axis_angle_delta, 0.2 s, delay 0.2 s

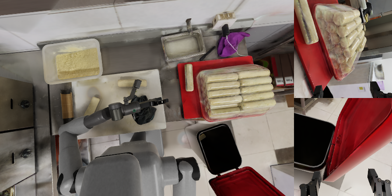R -444 -473 13, 30 -83 -46, -88 -43 19, 71. L 294 -194 198, 15 -95 -29, -21 -31 93, 72. Camera 246 -100 952, 9 -1 -100, -11 -99 0

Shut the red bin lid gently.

right position: -1.0 -5.5 -2.2; rotation: -0.28 -0.41 -0.87 11.5; gripper: 7.2
left position: 0.0 0.0 0.0; rotation: 0.95 0.28 0.12 0.1; gripper: 7.2
